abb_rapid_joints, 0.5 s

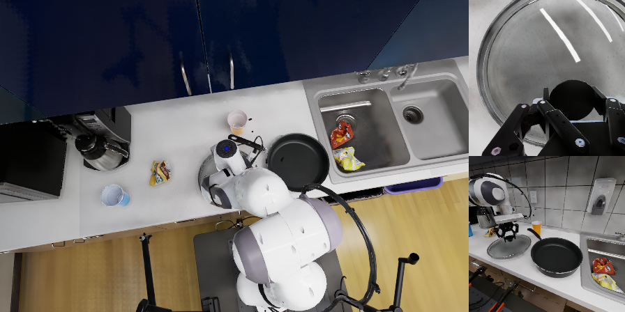R joints -5 8 16 -151 -5 158 -48, 413 87 66, -2 0 -100, -88 47 1, 59. Camera 133 115 1221, 30 -6 -95, -18 -98 0
MoveAbsJ [-5.0,7.5,15.8,-151.4,-5.4,157.6,-48.3], vmax, fine, tool0;
g_MoveTo 58.9;

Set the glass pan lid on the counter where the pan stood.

MoveAbsJ [-5.0,9.3,15.1,-151.9,-7.0,160.7,-46.9], vmax, fine, tool0;
g_MoveTo 25.0;
